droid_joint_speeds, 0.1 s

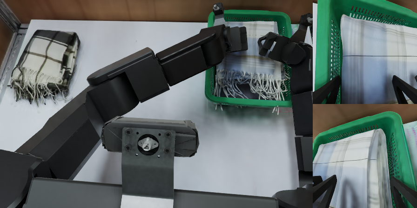R joints -19 26 7 -88 -48 -12 54, 539 -294 127, 73 25 -63, -2 -92 -39, 87. L joints 53 10 -66 62 77 55 -34, 544 -162 120, 49 -36 -80, -4 -92 39, 82. Camera 23 -32 809, 40 10 -91, 9 -99 -7

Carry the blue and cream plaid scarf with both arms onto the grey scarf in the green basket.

[0.00, 0.01, -0.02, -0.08, 0.00, -0.06, 0.03, 0.10, 0.13, -0.05, -0.12, 0.08, 0.39, 0.12, 0.21, 0.13]
